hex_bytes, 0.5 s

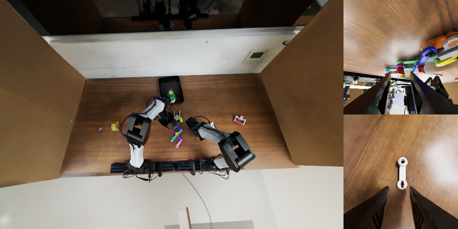R 228 884 214, 45 86 23, 41 3 -91, 41. L -21 851 245, 31 87 -39, 78 0 63, 39. Camera 910, -1 93 37, 100 1 0

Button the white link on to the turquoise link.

7FB803859800800800926800800800800800800965
